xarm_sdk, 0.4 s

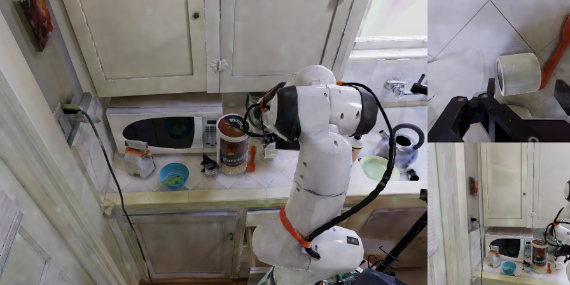R 379 -426 77, 30 -3 -95, 64 74 18, 71. Camera -80 400 1077, 48 -49 -73, -71 -70 0
arm.set_servo_cartesian([378.5, -425.6, 76.6, 169.0, 13.9, 136.4])
arm.set_gripper_position(686)

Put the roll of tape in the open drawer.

arm.set_servo_cartesian([388.5, -431.5, 43.5, 169.2, 15.5, 137.2])
arm.set_gripper_position(682)
